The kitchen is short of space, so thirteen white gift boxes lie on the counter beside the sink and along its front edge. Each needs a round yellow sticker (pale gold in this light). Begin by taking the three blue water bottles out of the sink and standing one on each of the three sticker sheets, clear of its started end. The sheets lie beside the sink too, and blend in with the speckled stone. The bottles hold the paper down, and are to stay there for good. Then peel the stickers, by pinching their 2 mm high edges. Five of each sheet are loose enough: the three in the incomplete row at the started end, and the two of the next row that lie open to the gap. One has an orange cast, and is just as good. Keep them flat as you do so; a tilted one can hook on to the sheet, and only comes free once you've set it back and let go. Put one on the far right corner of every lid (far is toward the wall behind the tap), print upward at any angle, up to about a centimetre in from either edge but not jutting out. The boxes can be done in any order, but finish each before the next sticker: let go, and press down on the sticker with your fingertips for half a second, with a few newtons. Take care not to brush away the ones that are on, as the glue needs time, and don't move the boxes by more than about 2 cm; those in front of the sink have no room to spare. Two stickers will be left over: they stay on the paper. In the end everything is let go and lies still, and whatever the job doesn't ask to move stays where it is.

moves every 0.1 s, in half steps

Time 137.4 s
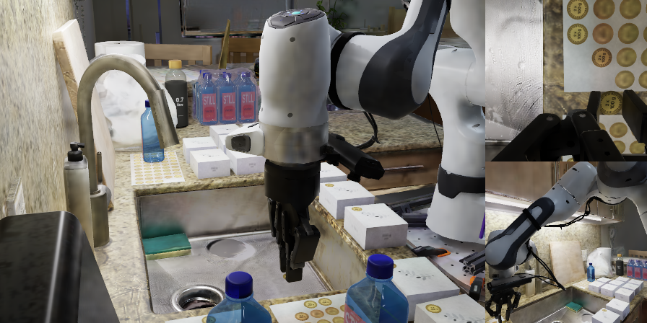C518 R516596413502600500526500403018e589474488

hold
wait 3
R502498520
R505498540
R513498589
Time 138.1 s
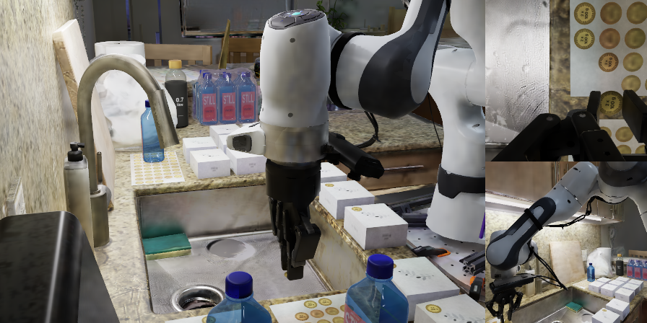C518 R517596416502600501526500403018e590473490

R519496629
R526494662
R531490680
R535488686
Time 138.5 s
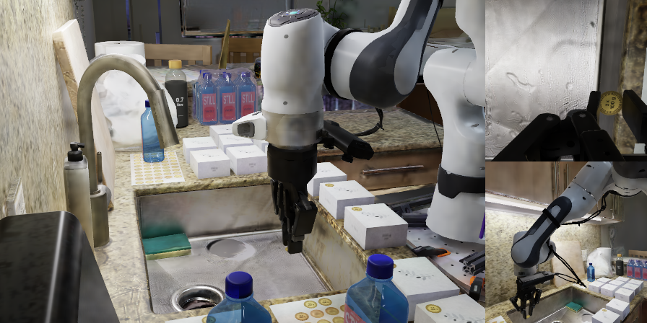C518 R519597438503600501526500403018e597468499

R539486683
R539486679497500506490
R539486677497500506490
R537486676497500506490
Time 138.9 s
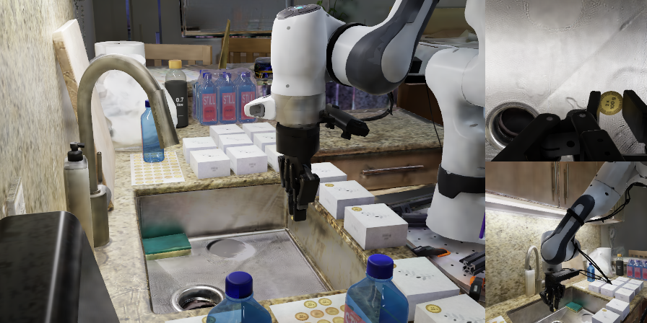C518 R524596466503600501525500403018e609463509

R534484674497500506490
R532484674499498506490
R530484674499498506490
R527484674501496508490
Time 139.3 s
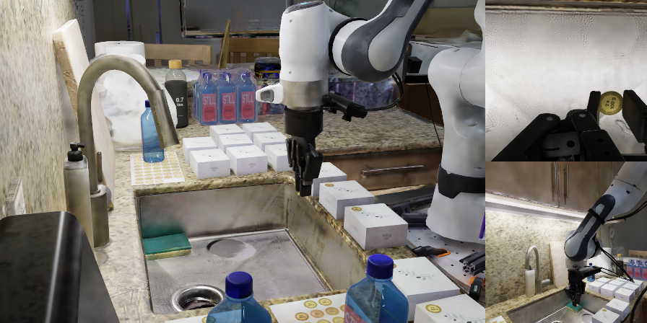C518 R530596493503600499524499403018e621462518

R527484676501496508490
R525484677501496508490
R525484677502498506490
R525486679502498506490
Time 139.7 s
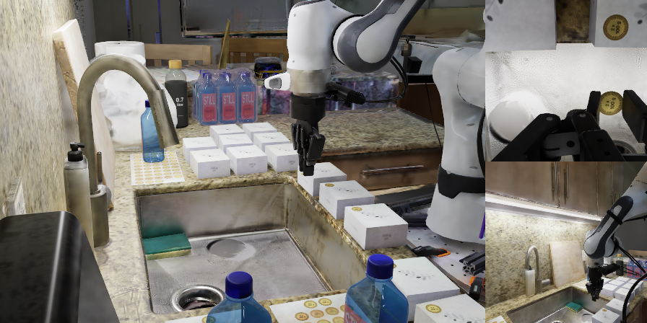C518 R534595519501600499525498403018e631463522

R525486679
R522498665
R518510649
R511524603
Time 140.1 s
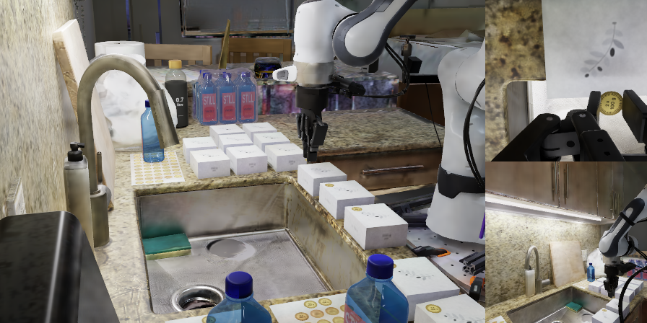C518 R539595542500600497524497403018e635464524

R500536568506496501490
R491532539506496500490
R488524527508496499490
R486512525508498499490
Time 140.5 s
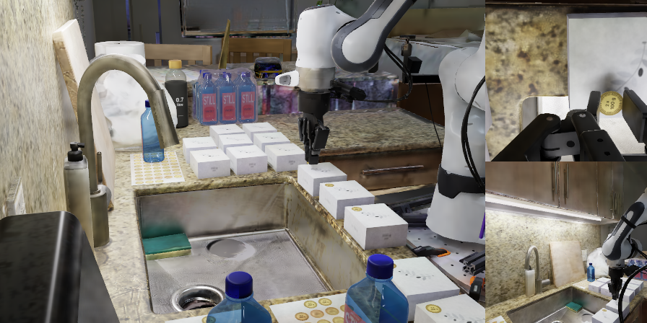C518 R541599546500600497525497403018e633464525

R484506523506498500490
R484506523506498501490
R484510521506498501490
R486512519
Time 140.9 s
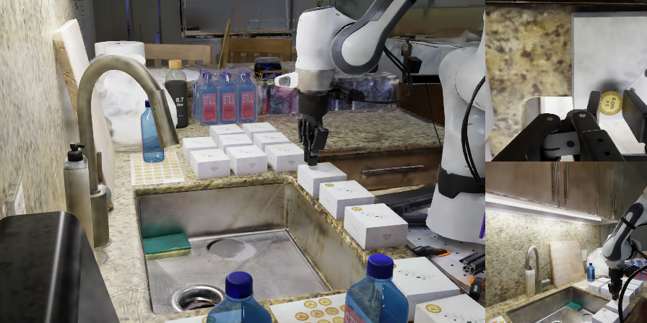C518 R540600546500600498525498403018e631463525

R487512517
R487510515
R489508515
R489506515
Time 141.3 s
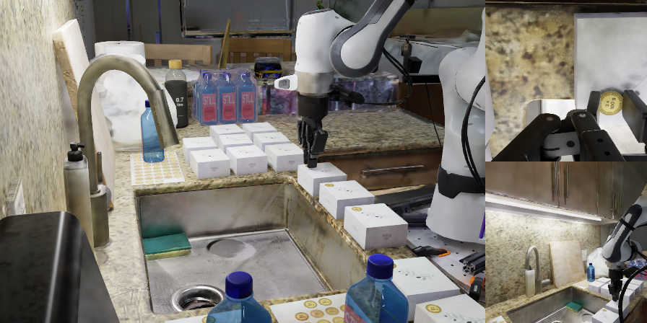C518 R540601547500600498525498403018e629463525

R489504513
R489502513
R489502513
R489500513
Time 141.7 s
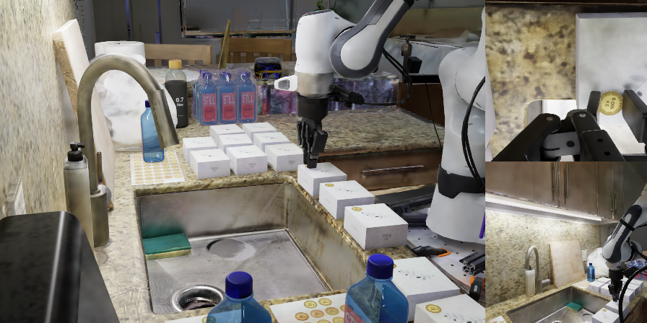C518 R540602547500600498525499403018e629463525

R489500511
R491500509
R493500507
R494500504
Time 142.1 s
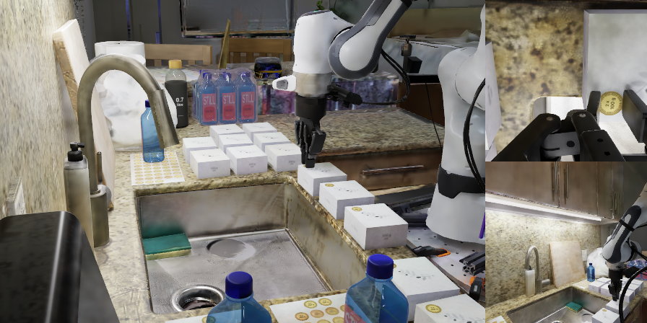C518 R539602548500600500526500403018e627463525

hold
hold
hold
hold
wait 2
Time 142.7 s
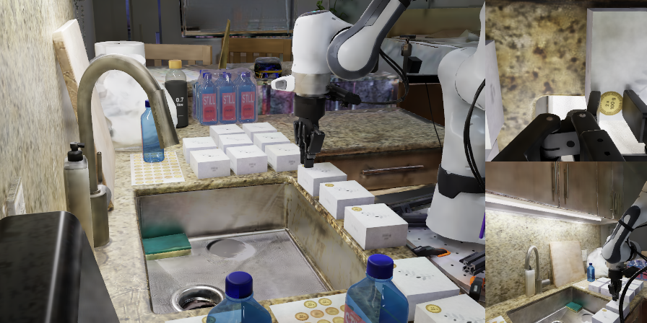C518 R538602549500600500526500403018e627463525

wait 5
R502502498
hold
hold
R502502498500500500522
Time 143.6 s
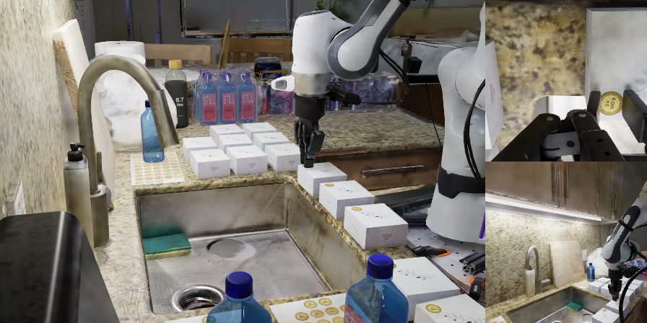C518 R538602549500600500526500403018e627463525

R502500498500500500522
R506488498500500500522
R508476495500500500512
R506472498
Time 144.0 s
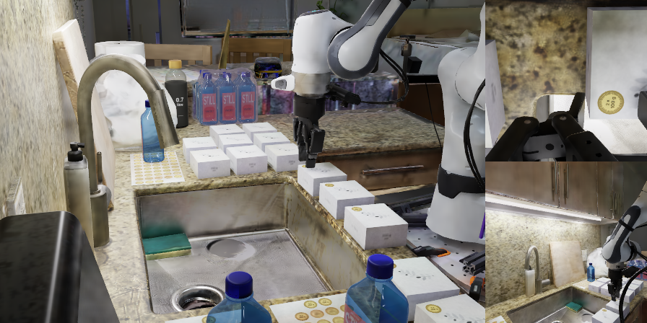C518 R538601549499600500526500403040e627463525

R506470498
R506478498500500498494
R504486498500500498494
R504494500500500498466
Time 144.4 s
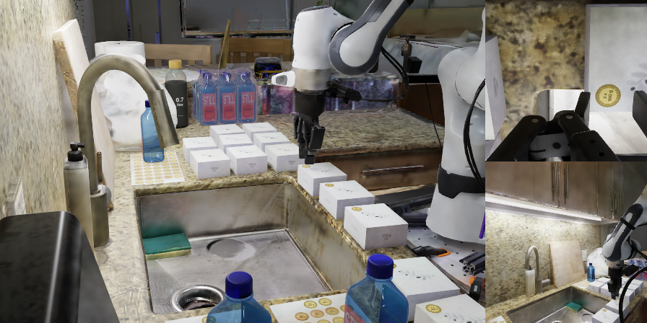C518 R538599549499600500526500403032e630463525

R502502500500500496472
R502506500500500496474
R502512500500500496484
R504516500500500498494
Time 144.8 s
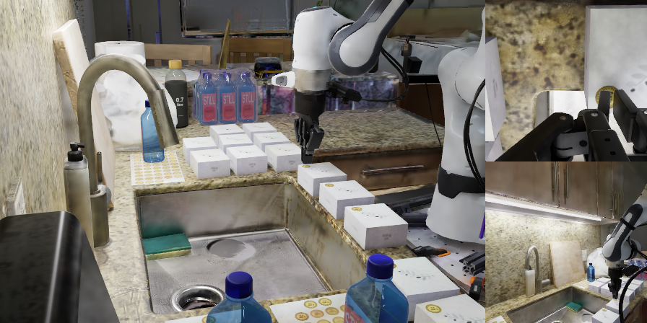C518 R538600549499600500526500403005e629463525

R506520500
R506522498
R506520498
R504514500
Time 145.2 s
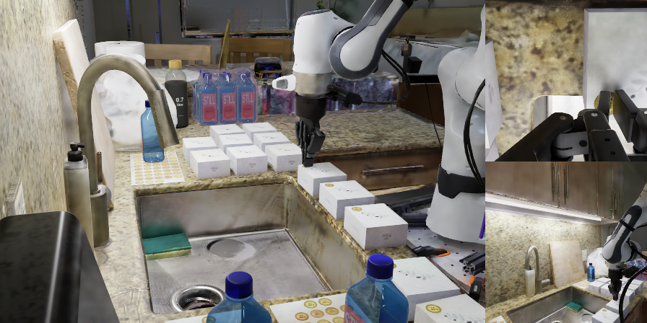C518 R539601548499600500526500403005e628463525

R502512500
R504512500
R504512500
R504512500
R504512500
R504512500
R504512500
R504512500
R504512500
R504512500
R504512500
R504512500
R504512500
R504512500
R504492498
R506474496
R505454459
R504436425
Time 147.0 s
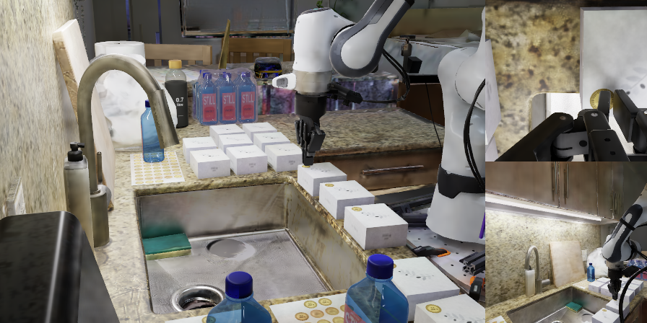C518 R538600546499600500525500403005e630463525

R500442380
R499454348
R502474325498500498514
R505488319496500496505
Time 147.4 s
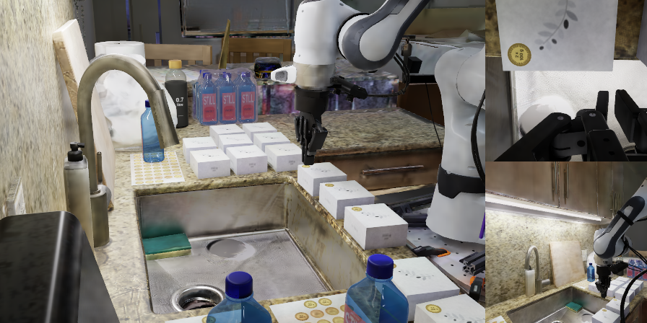C518 R536594529498600502526502404007e637464524

R505494321496502496508
R503496323496502496500
R502498327496502496511
R496500328498502494506
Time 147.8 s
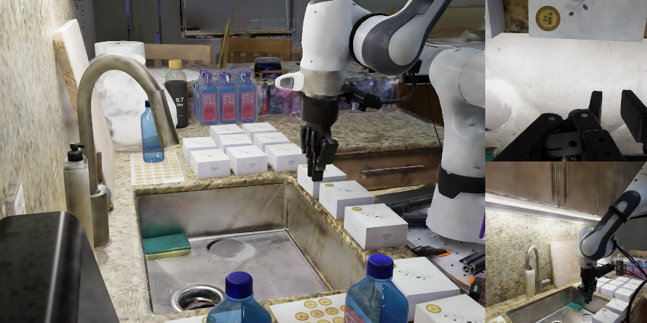C518 R537593499497600501527502404019e635464523

R488500326498502494511
R481504323498502494506
R479506319498504494511
R479510317498504494506
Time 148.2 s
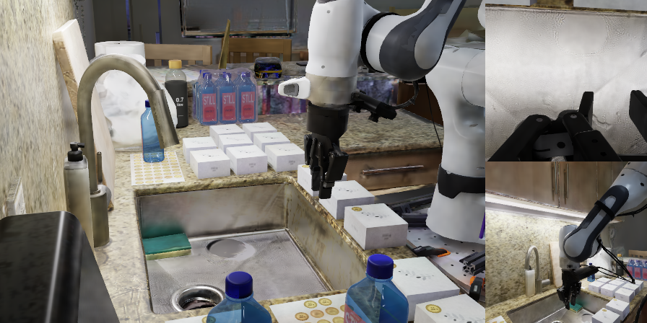C518 R536591474497600501527502404031e627463518

R477512315497502492511
R478514313497502492506
R478514313497502492505
R480516313497504492500
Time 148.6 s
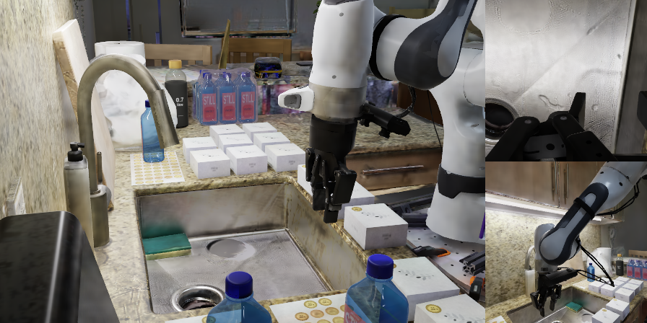C518 R533591448496600500527501404040e615463509

R482536327499502490500
R485558343499502490500
R486588385501502490500
R485612421501502492500
